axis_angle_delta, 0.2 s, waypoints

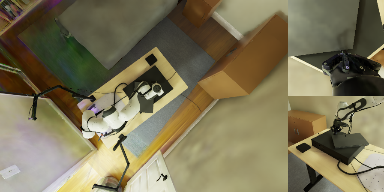R 72 744 27, -15 18 -97, -72 66 23, 0. Camera 194 489 1452, -8 6 -99, 60 80 0

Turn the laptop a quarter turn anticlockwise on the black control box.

position: -2.1 -2.1 -0.8; rotation: -0.75 -0.17 0.65 3.9; gripper: 0.0
